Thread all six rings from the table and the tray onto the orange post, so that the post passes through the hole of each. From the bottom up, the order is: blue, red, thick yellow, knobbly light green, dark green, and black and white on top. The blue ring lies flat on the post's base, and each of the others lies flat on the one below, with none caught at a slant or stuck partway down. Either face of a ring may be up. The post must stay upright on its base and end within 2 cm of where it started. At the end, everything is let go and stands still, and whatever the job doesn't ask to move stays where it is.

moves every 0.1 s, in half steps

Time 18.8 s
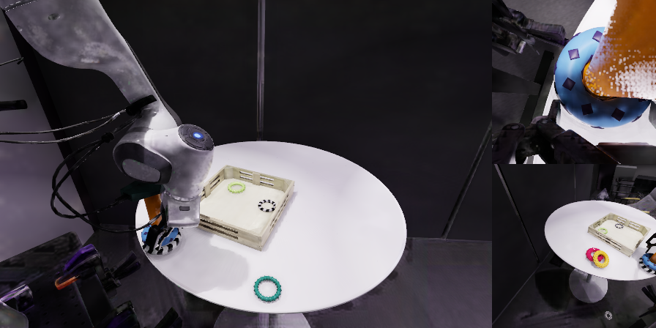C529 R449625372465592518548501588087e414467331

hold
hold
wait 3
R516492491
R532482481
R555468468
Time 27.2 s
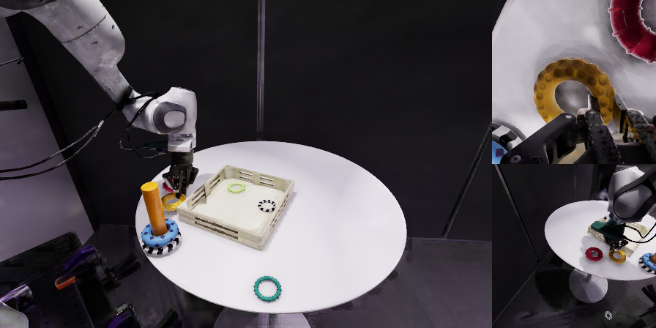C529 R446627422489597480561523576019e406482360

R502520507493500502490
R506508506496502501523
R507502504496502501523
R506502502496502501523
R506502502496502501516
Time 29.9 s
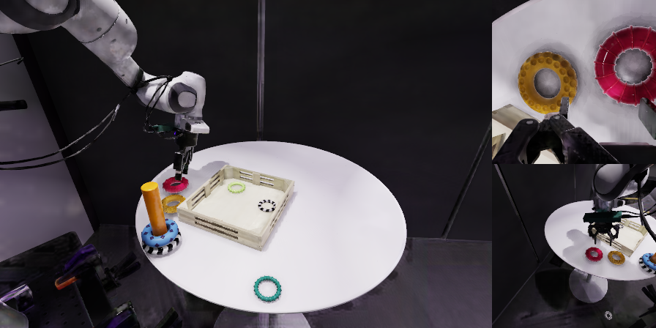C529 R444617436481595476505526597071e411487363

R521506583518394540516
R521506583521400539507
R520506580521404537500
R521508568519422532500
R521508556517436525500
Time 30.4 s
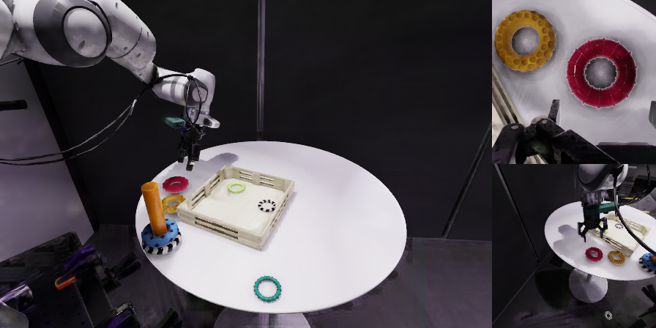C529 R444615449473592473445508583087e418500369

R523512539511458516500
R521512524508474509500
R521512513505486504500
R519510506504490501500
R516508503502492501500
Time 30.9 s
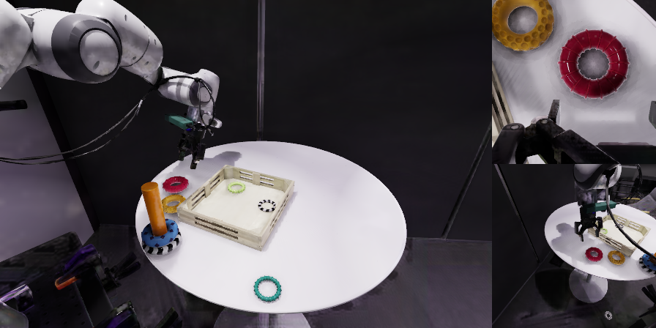C529 R445615454471592473433500574087e421506371

R516508501503492499500
R514508503
R508506501
R504504501
hold
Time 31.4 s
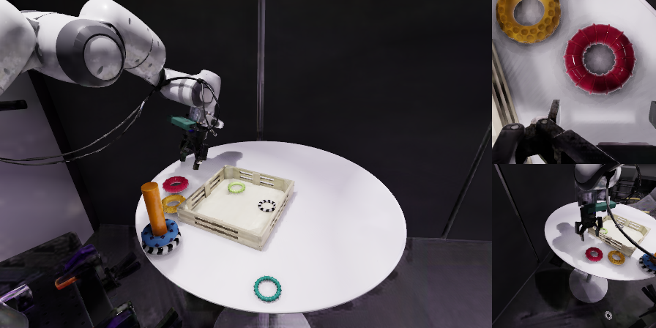C529 R447616454472592472431500572087e422507371

hold
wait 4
R495512509500488500500
R490522516501472498500
R487548521500466500500
R482570523498464499500
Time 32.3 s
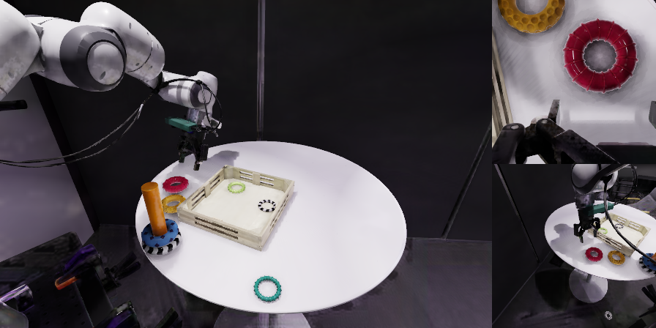C529 R446619456475592471423499563087e421510372

R484574511497476501500
R487570502497486501500
R491554491498494499500
R492538485
R489526482
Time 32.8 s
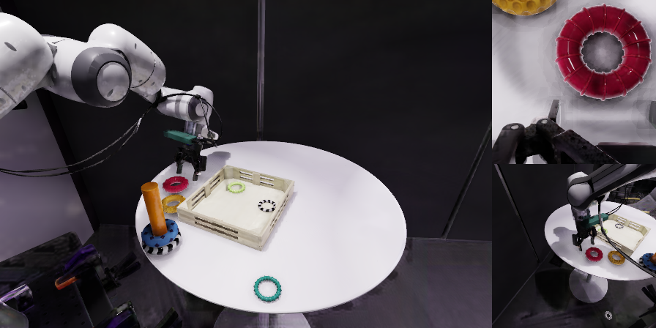C529 R443630455477592468418500557087e420517375

R484522473
R482514471
R481506468
R482498466
R480498464
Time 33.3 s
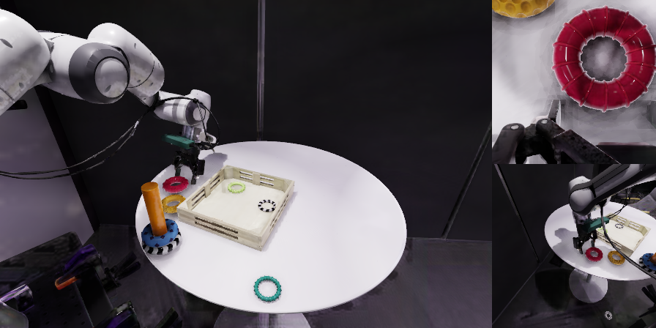C529 R441633454478592468418500557088e420515375

R479498461
R479498461
R482498465
R487498470
R489498475
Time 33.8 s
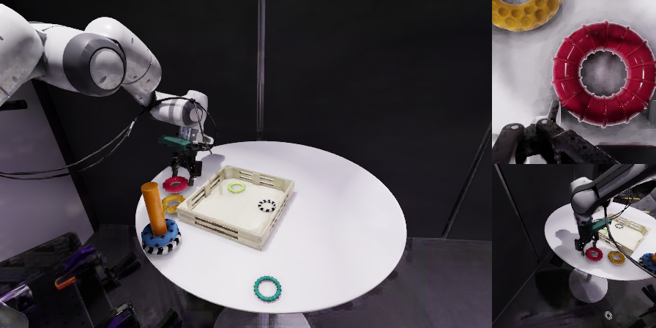C529 R439633451478592468417500556088e420512374

R492498478
R494498481
R494498481
R495498484
R496498486
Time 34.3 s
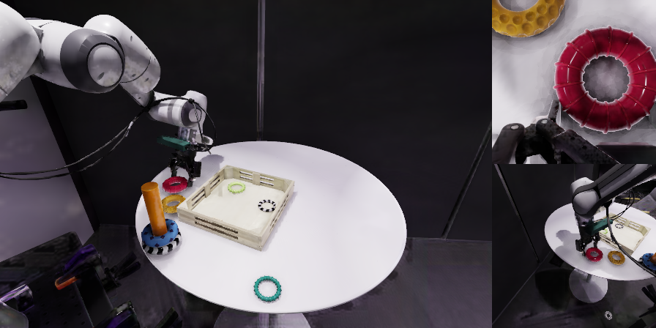C529 R439633449478592467417500556088e419510373

R497498491
R498498493
hold
hold
hold
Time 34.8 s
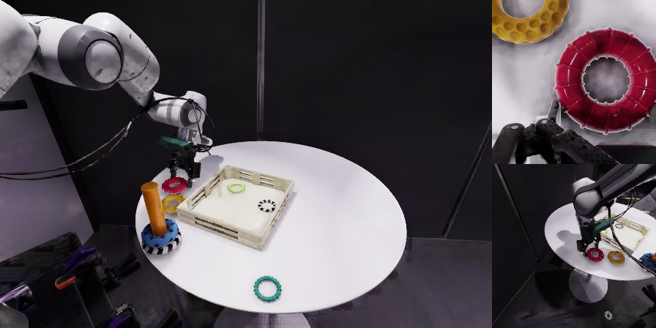C529 R439633448479592467417501556088e419509373

R499498504
R498498506
R498498506
R499498504
R499498504
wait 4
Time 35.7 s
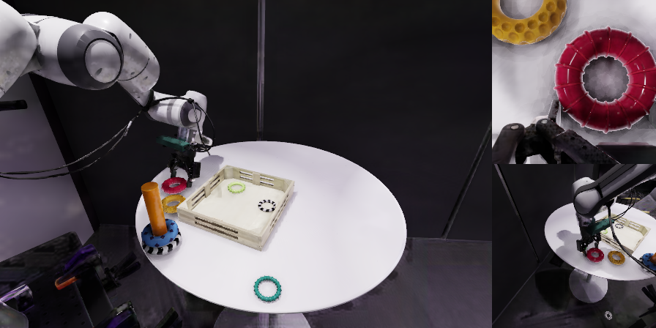C529 R439633448478592467418500557088e419509373

R499500502500498500488
R499500502500498500488
R499500502500500500490
R500502500500500500490
R502502501500500500490
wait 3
R503476492500498500490
R503452484500496500490
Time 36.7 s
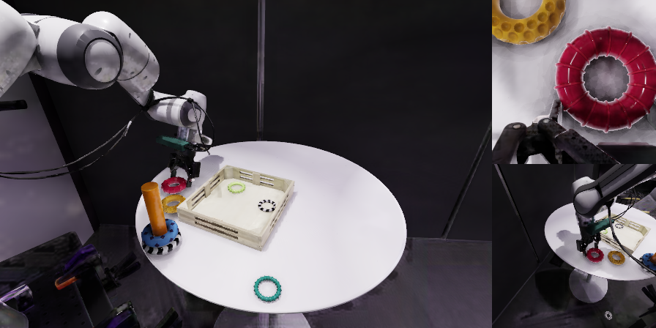C529 R438633448478592468418500557085e419508373

R505414453500488500490
R505384417500480500490
R506360380499474502490
R508346355497470501490
R507340340498466499490
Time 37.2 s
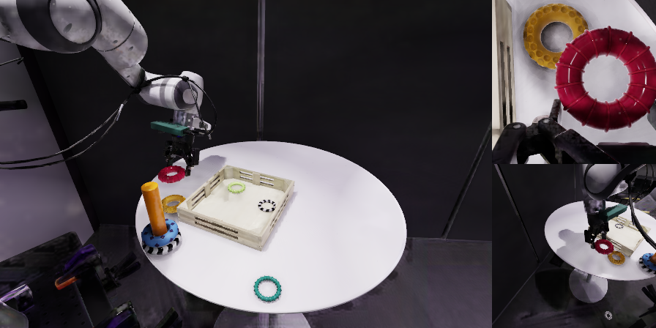C529 R440616441481593468414499550085e417493365

R505342335498464499490
R501344334498464499490
R500348336496464499490
R501350338497464497490
R503354341497464497490
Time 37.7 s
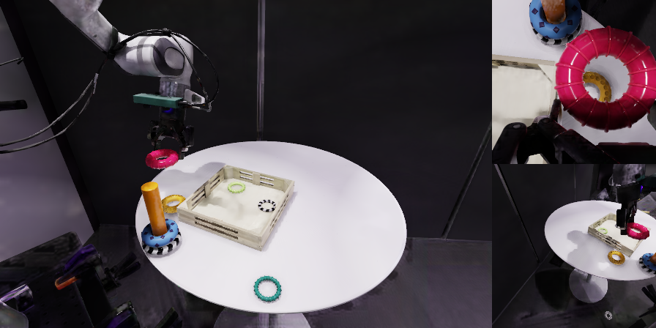C529 R443586415486593465406498533085e406469342

R505368335497462497490
R507382327497460497490
R508452332495462496490
R508518338495466496490
R506562374494474498490
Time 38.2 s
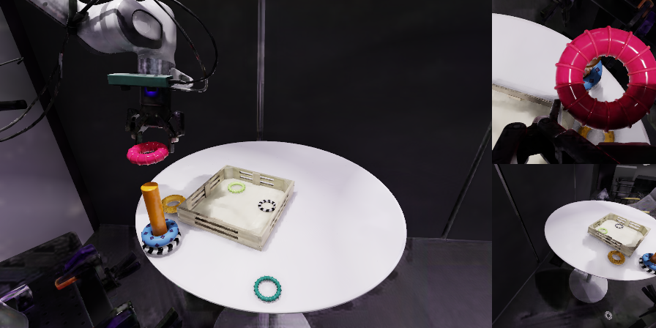C529 R443573389493592462401499516085e393459322

R506584411497478497490
R509560448499484497490
R511532472499488497490
R515508488501490496490
R517498493501490496490
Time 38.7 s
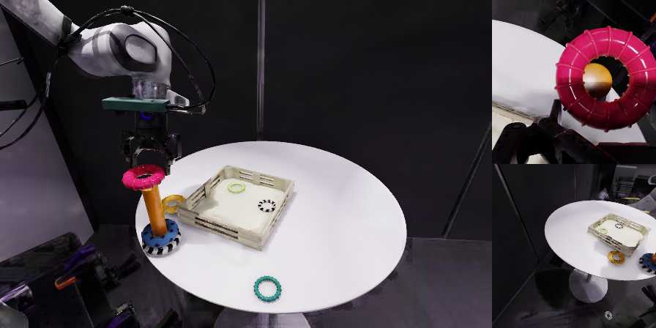C529 R442582381494592461401498512085e392458320

R517496493501490496490
R517496493499490496490
R513496492499492497490
R506496494
hold
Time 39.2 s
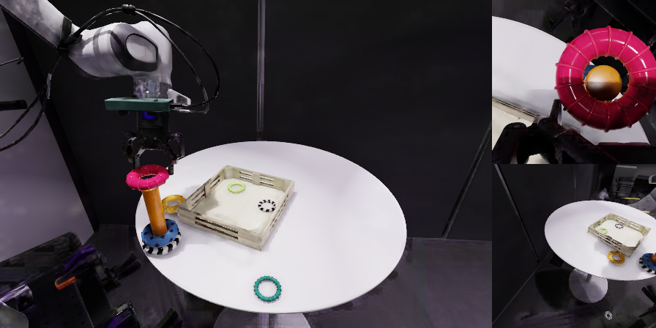C529 R445582380496592461400500508085e392458319

hold
hold
hold
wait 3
R501510509
R501518517
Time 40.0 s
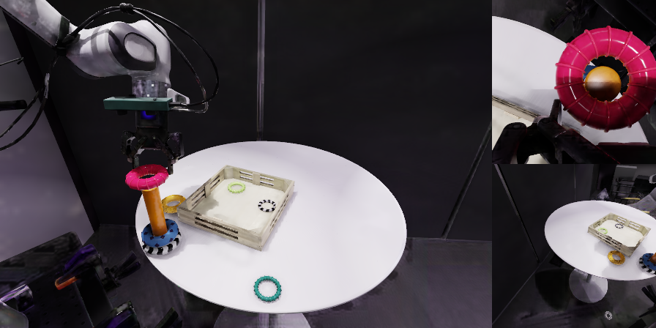C529 R444581380497592461400500507085e392458319

R501532517
R501544515
R503552511
R503556509
R504560508
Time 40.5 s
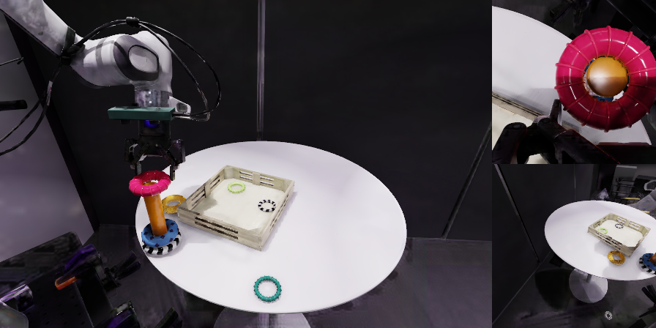C529 R444588382497592462400499505085e394459322

R504560508
R504578506499506497490
R504594506499506497490
R503610505498506499490
R501618503498506499490
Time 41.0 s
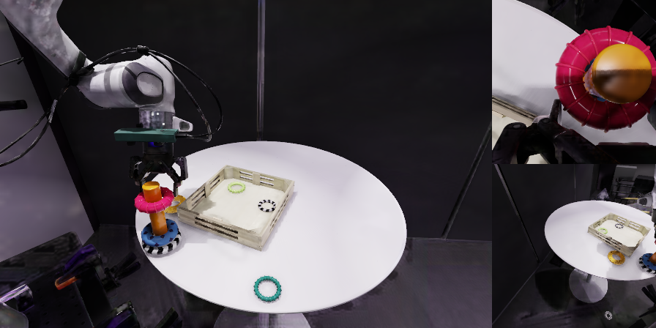C529 R445601382498593462400500505085e400462329

R501614503498506499490
R503606503496506499490
R501586498496506499490
R499568496496508499490
R501544498496508499490
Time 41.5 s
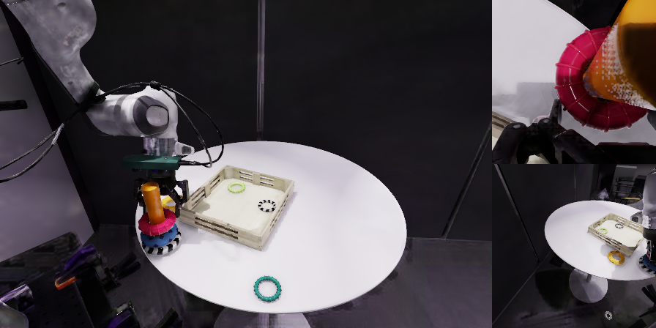C529 R444617381497592462400499505085e408467337

R503526499497506497490
R506514502497506497490
R506508502499506497490
R505508504499506497490
R506508502499506497490
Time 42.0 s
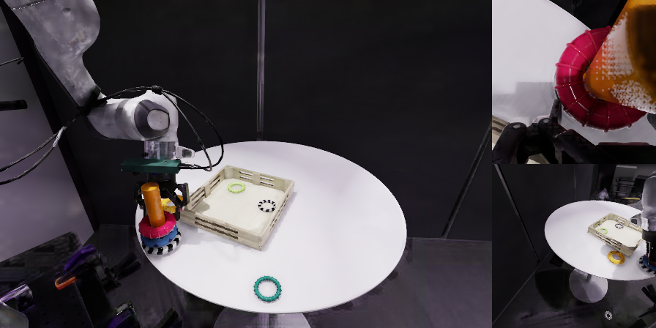C529 R444619381497592462400499506085e409467338

R504508501
R503508503
R501506504
R500504506
R499502504
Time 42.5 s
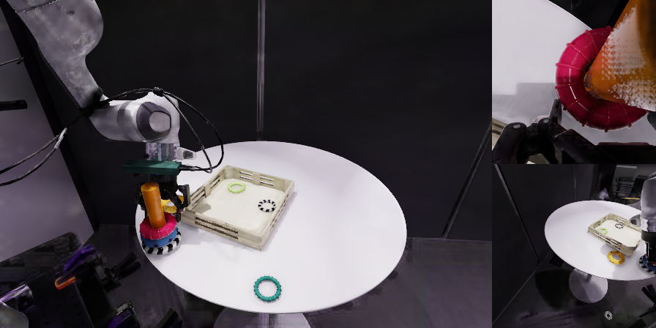C529 R444620381496592462400499508085e410468339

hold
hold
hold
hold
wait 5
R500496500498500499514
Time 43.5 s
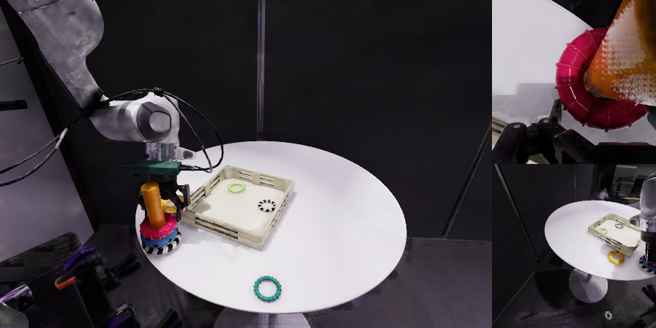C529 R444620382497592461400500508085e410468339

hold
hold
hold
R499496497
R499496497
R499498497
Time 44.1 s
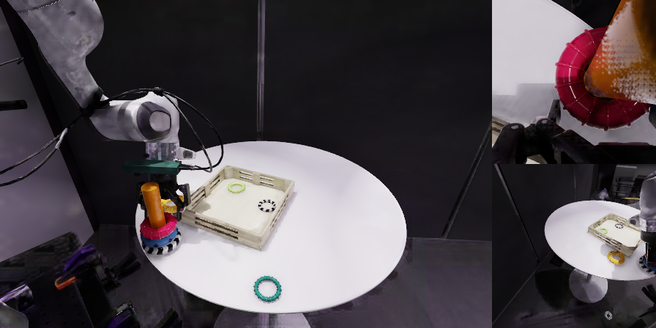C529 R444620382497592461400500508088e410468339

hold
hold
hold
R503488518
R502478537
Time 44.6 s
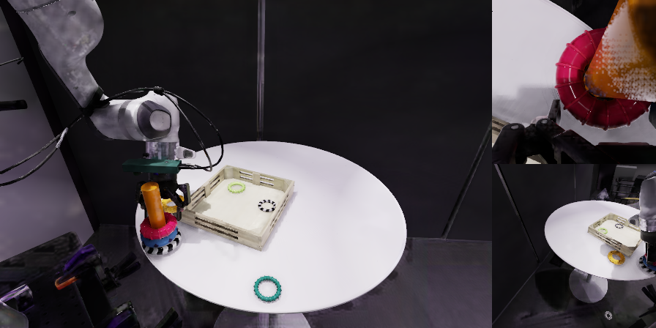C529 R444619382497592460400500508088e409468339

R501458553500492500500
R496444562500486500500
R485460596499468502500
R478482628497452501500
R475508645493442502500
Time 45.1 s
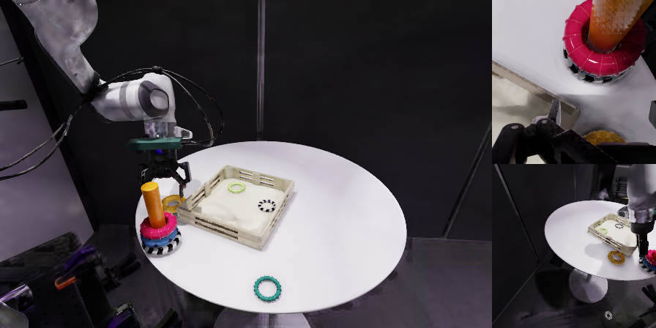C529 R443610397506591460400504493088e407469342

R474532654488440504500
R481544633487450506500
R489548608489458509500
R500542570491474508500
R506532538495484509500
